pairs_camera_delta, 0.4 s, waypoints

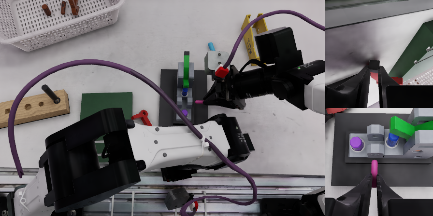R 105 -20 665, -85 16 51, 4 -93 36, 7. L -12 87 688, -50 19 84, -85 5 -52, 12. Camera 690, -1 -36 -93

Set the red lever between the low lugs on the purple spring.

R: position x=+0 y=+0 z=+0 grip=-7 | L: position x=-1 y=-8 z=-19 rotation rx=+0.6 ry=+1.1 rz=-1.0 grip=-12
